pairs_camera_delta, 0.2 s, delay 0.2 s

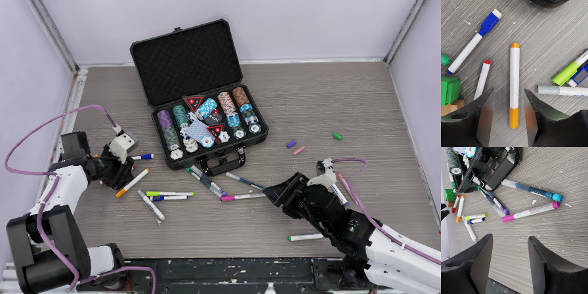R 139 122 902, -42 -40 81, 67 46 58, 41. L -270 73 991, 48 -8 88, 73 59 -34, 31. Camera 951, -3 -50 -86

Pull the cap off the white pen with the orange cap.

R: position x=+3 y=-10 z=-1 rotation rx=+2.3 ry=+0.8 rz=+2.9 grip=+1 | L: position x=+5 y=+1 z=-3 rotation rx=+0.3 ry=+2.4 rz=+0.4 grip=+1
